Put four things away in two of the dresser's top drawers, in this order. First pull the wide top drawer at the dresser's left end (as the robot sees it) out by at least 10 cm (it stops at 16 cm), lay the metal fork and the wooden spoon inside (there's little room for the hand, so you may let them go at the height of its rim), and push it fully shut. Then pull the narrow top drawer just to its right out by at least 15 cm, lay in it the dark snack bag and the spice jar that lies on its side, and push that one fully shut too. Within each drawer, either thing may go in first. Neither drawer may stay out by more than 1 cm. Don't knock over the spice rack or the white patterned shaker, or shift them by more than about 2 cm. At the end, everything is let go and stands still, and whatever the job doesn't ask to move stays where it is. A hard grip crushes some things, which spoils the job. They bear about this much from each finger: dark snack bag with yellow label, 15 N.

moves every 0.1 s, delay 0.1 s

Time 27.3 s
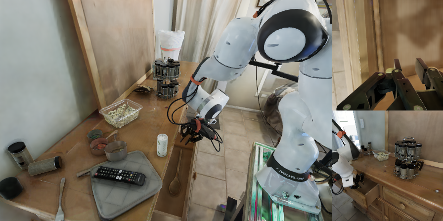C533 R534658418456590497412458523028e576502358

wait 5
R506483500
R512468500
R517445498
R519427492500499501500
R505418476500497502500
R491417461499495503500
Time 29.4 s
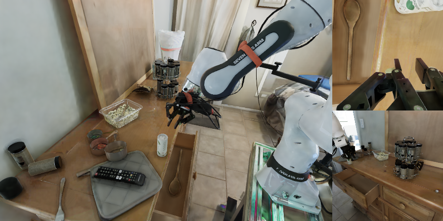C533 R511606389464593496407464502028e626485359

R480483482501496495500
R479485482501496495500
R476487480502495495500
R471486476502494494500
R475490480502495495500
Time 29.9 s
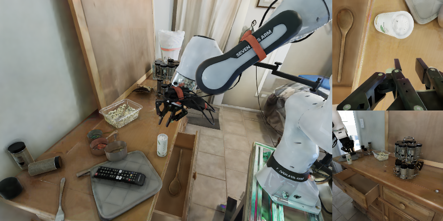C533 R502598381467594495406467496028e625485357

R472492478502495495500
R470493476502495495500
R466492471502494494500
R472494476502496495500
R470495475502495495500
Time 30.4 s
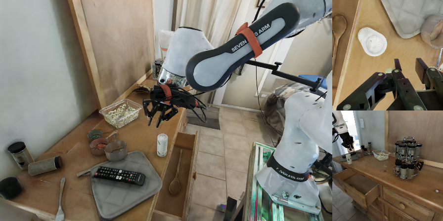C533 R492593372471595495405470489028e618485356

R468496475502495495500
R464496471502494494500
R470498476502496495500
R468500475502496495500
R467501474502495495500
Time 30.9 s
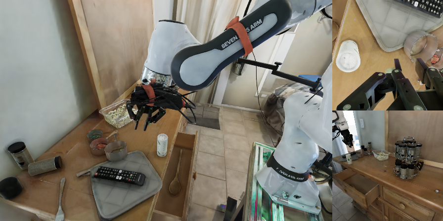C533 R483591363474596494405473484028e610486355

R463501471502495495500
R469501476502496496500
R467503475502496496500
R466505474503495495500
R462505471503495495500
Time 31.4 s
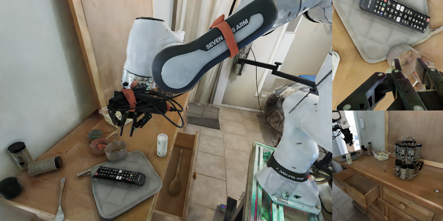C533 R472590354476597494405476479028e600489354

R468505476502496495500
R467507475502496496500
R465508474503496496500
R462508471503495496500
R468507475503496496500e463521497
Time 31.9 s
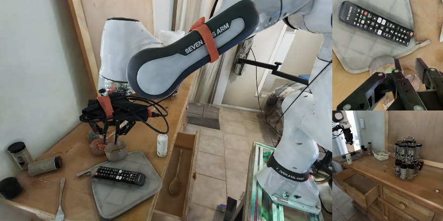C533 R461591344480598493406479473028e589493353

R467508474502496496500e461524497
R465509474502496496500
R461509473502496496500
R467508479502497496500
R465509478503496496500
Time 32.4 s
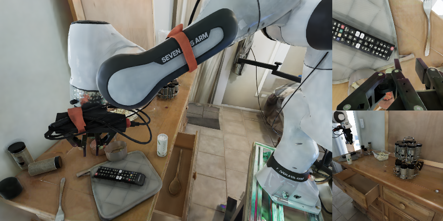C533 R449594333483598493407482468028e576502351

R463510475503496496500
R460511470503495496500
R466510474503496497500
R469516477503497498500
R473519481503498498500
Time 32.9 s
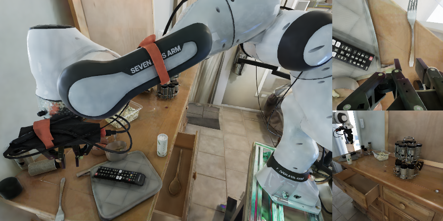C533 R438596325486599493408485463028e565512348

R476519483503498498500
R479517485503498498500
R482515486502498498500
R485511489502498498500
R490510492502499499500
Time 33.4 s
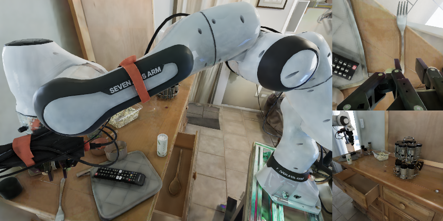C533 R432602320488599493409486461028e558521346

R493510494503499499500
R496510495503499499500
R497511495503499499500
R498511495503499499500
R498510496503499499500
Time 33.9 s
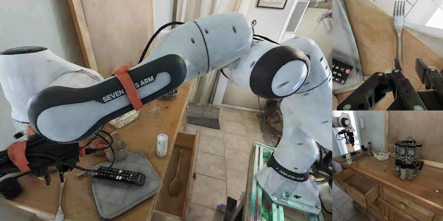C533 R430606319489599493409487461028e556525345

R498507496
R498504496
R499502496
R499502496
R500502496
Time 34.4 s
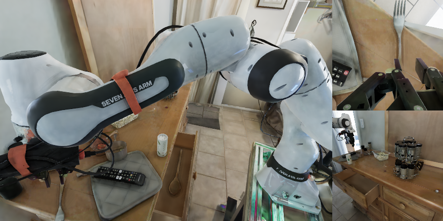C533 R430607319489599494409487460028e555527345

R500502498
hold
R500500502
R500500503
R500499502
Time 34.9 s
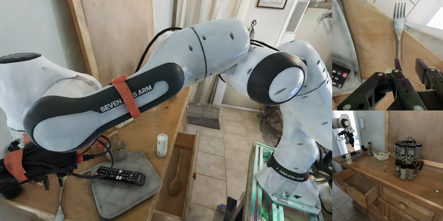C533 R430607318489599495409488460028e554528344

hold
hold
hold
R500515499
R499528498
R498533498
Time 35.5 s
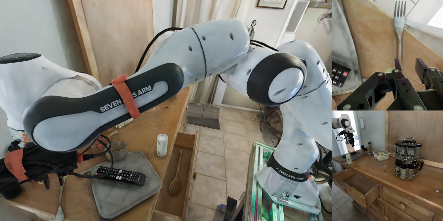C533 R430609318490599495409489460028e554529344

R496535498
R495531498
R495525498
R495519499
R495513499
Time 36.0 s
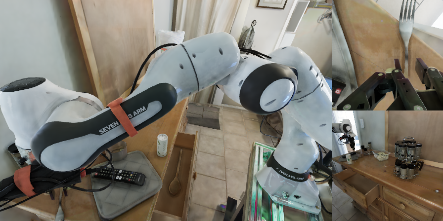C533 R430621318491600495409490460028e552533343

R495510499
R495509499
R495509499
R495510499
R495511499
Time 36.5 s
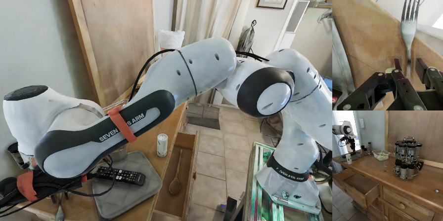C533 R429624318491600495409490460028e551535343

R495509499
R495506499
R495503499
R495502500
R495502500
R495502500
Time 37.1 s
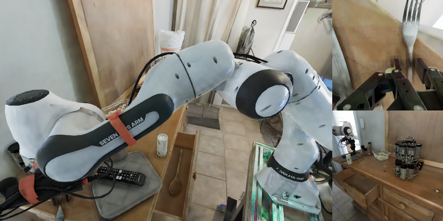C533 R429626317491599495409490460028e551536343

R496502500
R498502500500500501472
R500502500500500501472
R500502500500500501475
R501502500500500500485
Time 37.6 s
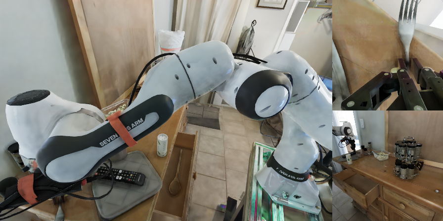C533 R428626317489599495409488460011e551536343

R502502500500500500489
R502502500500500500489
R502502500500500500489
R503502500
R503502501
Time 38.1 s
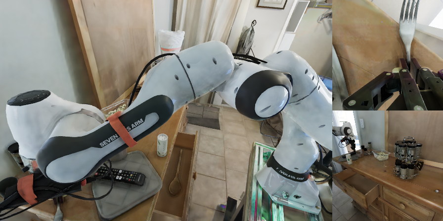C533 R427626317488599495409487460011e551535343

R503502501
R503502501
R503502501
R503502501
R503502501
R503502501
R503502501
R503502501
R503502501
R503502501
R506488503499501499490
R509473505
R518466514497504501490
R527460522495506502490
R535460527494507502490
R543465530492508501490
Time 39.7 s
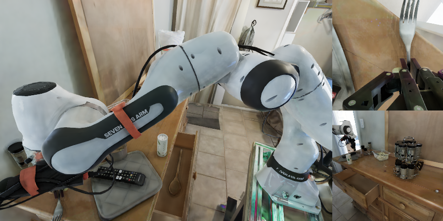C533 R429620322485599494408484464011e555527345

R549471530491508501490
R552476529490508502490
R544481520492506502490
R545481519492505502490
R544479519491505503490
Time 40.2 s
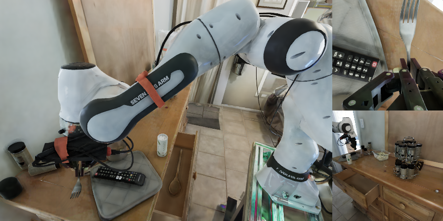C533 R440615333481598490405479476011e565512351

R546478522490506504490
R538479518492504503490
R539478520492504503490
R539478519492504504490
R541477522491505505490
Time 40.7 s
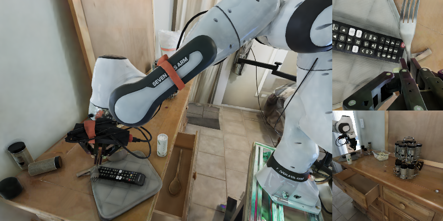C533 R451611343477596483404475487011e576502356

R534480517493504504490
R536479519493504504490
R536478519493505504490
R538478522492506505490
R532480517494504505490
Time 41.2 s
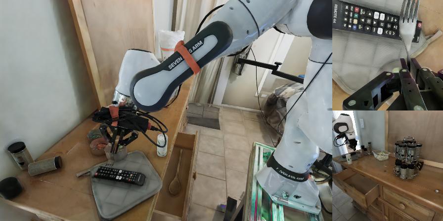C533 R464607354471593478405470500011e588494358

R533480518494504505490
R534479519493504505490
R537479522493505506490
R530481517495504505490
R531481518495504505490
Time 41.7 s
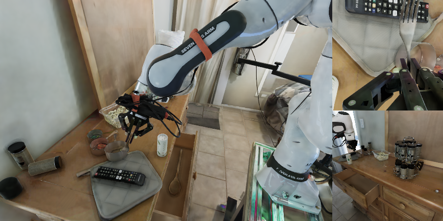C533 R474604362466590474406467510011e597490359

R533482518494505506490
R536482522494506506490
R530484519495504505490
R531484519496504505490
R533484518495504506490
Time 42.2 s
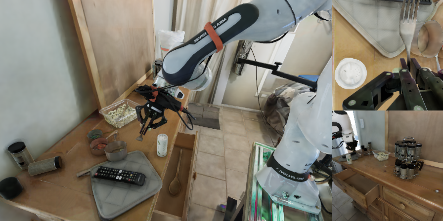C533 R487602373459587472409464521011e609487357

R537485519494505506490
R531485514495503505490
R533487514495503505490
R534488513495502505490
R538490515494503506490
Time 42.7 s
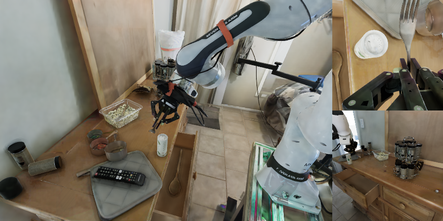C533 R499602381454585473413462531011e618485356

R530489511495502505490
R532492510496502505490
R533495508497501505490
R537499509497502505490
R529497506497501505490
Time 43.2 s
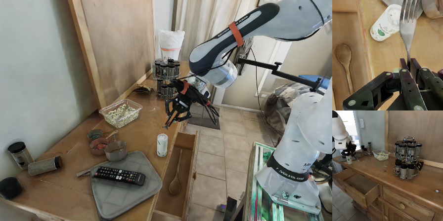C533 R511604388451583473415462537011e625485355

R529500505498500505490
R530504503499500505490
R534509503500500505490
R526506502501500505490
R525509503502500505490
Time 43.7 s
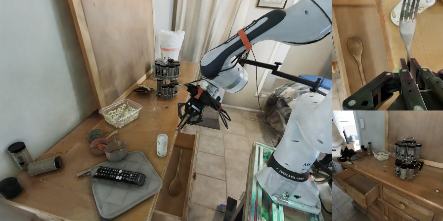C533 R526611391450582473417462540011e631485354

R524512504502500504490
R527518505503500504490
R520513505502500504490
R513519503502500504490
R506525502502500504490
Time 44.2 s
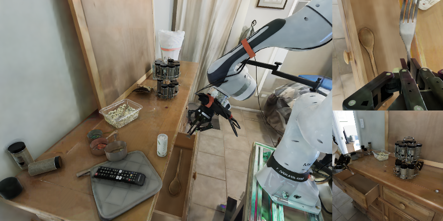C533 R536619391449582476418461541011e631485355

R503535502503500503490
R500530502502499502490
R491534500
R481535500502498501490
R473539500502498502490
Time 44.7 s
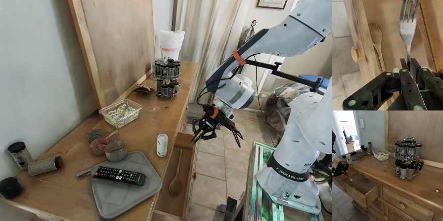C533 R540631389447582477419460543011e622485359

R474533503502498501490
R471536502502498501490
R469537501501498502490
R467536499501498503490
R469529499501498503490
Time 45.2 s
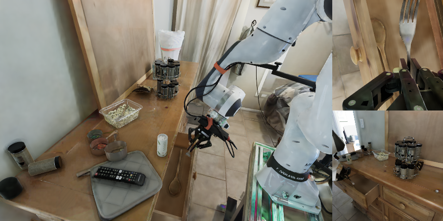C533 R537644388448583478418460542011e604489365

R470526498501498503490
R470521498501498504490
R471517497500498504490
R472514497500498504490
R473511498500498504490
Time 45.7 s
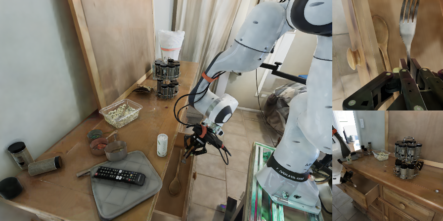C533 R533653387450583478418461542011e592493368

R475507499501499505490
R476505498501499505490
R477505498501499505490
R477505497500498505490e489508508
R476505497500498505490e488509508
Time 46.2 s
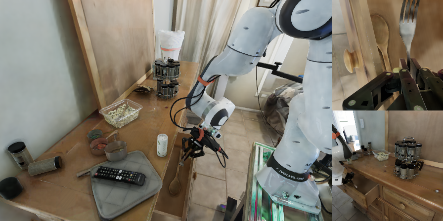C533 R531657387450584478417461541011e587496369

R477504498500499505490
R479502501501500505490
R481499503501500505490
R481497503501500505490
R482496503501499505490
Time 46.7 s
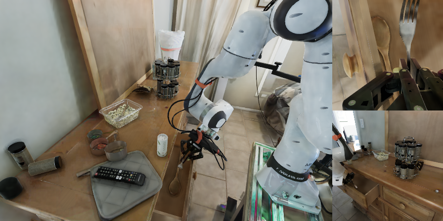C533 R530659386450584477417462541011e585497370

R482496503501499505517
R485497503500500504517
R490499502500500503517
R495500501499500502509
hold
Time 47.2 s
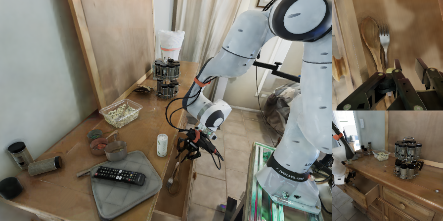C533 R526657387447582478419458540028e585498371

hold
hold
hold
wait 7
R511486504501498500500
R522473508502496501500
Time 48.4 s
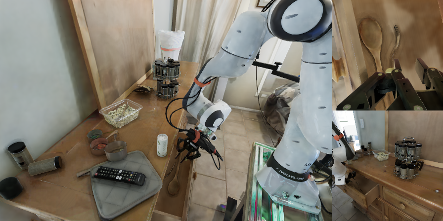C533 R526658387447581477419458540028e586497371

R532471513506491504500
R538471516510487508500
R538477514512483510500
R537483511513481512500
R535488509513479512500
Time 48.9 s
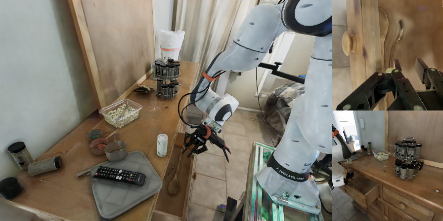C533 R536652392445580477416449520028e594493372

R533491509513479512500
R532492509513479512500
R531492510514479512500
R531492510514479512500
R530492510514479512500
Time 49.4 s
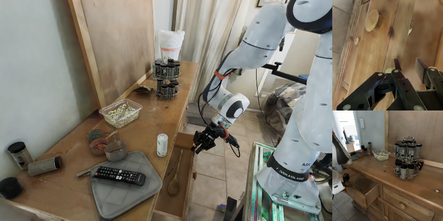C533 R548651396442577474423437487028e599492375

R526497509514479512500
R522502509515479512500
R515511508515479512500
R510521508515480511500
R507529508515480511500
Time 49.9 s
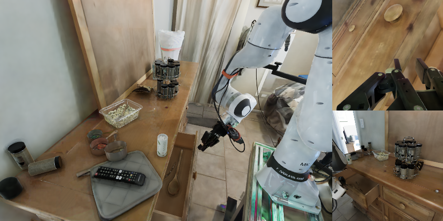C533 R555651399437573472441432457028e600494380

R504535511516480511500
R503538514516480511500
R502540516516481511500
R499541517517482511500
R496541518517483511500
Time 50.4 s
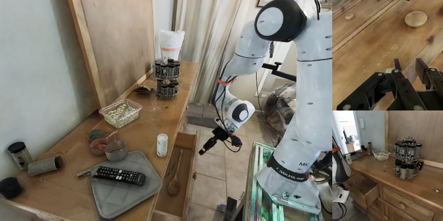C533 R556662400435569468466436431028e591502390

R482536519514489510500
R469530520510494508500
R469522516506498506500
R462516515504501505500
R454512518504503506500
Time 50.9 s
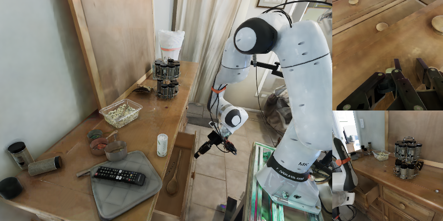C533 R549671404432566469479441422028e582512397

R454509518504504506500
R450508519503504506500
R448509519503504506500
R450509519503504506500
R448509519503504505500
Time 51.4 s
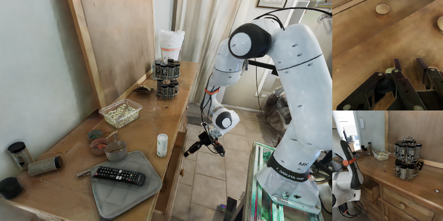C533 R534672409426562473479441422028e578517398

R449509518503504505500
R454508516502503504500
R459508514502503503500
R465507513501502502500
R470507511
